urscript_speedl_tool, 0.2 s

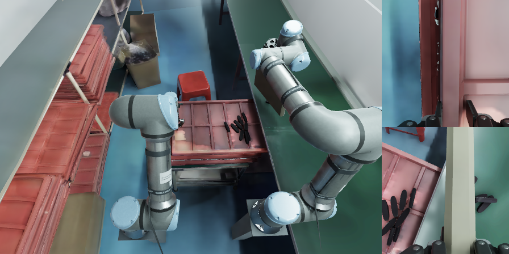R 435 751 830, 13 97 22, 89 -22 40, 25. L -123 1129 733, 0 100 -1, 100 0 3, 32. Camera 1292, -1 84 55, 100 1 0

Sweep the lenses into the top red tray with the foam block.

speedl(in_tool([0.053, 0.258, 0.068, 0.07, 0.13, -0.57]), a=5) # right
rq_move(255) # right
speedl(in_tool([0.001, 0.002, -0.024, 0.00, 0.00, -0.02]), a=5) # left
rq_move(81) # left
